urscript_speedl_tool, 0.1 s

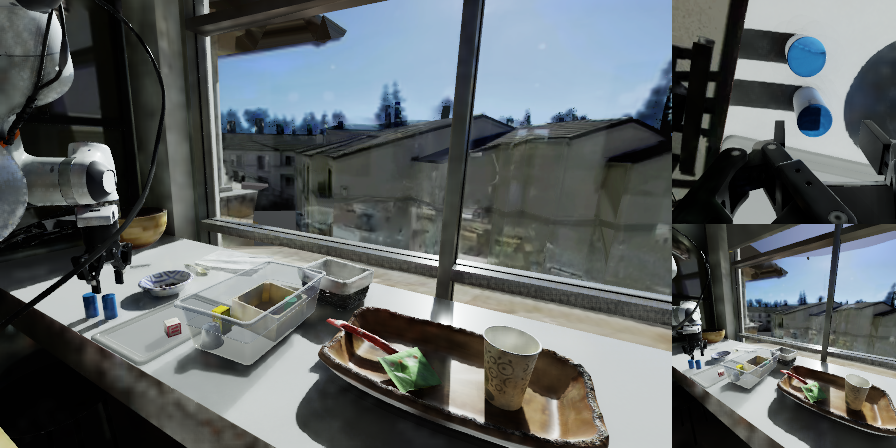R -565 348 774, 0 100 0, 27 0 96, 59. Camera 435, 0 22 97, 100 -2 0

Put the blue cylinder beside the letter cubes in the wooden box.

speedl(in_tool([0.012, 0.003, 0.078, 0.00, 0.00, 0.00]), a=5)
rq_move(88)
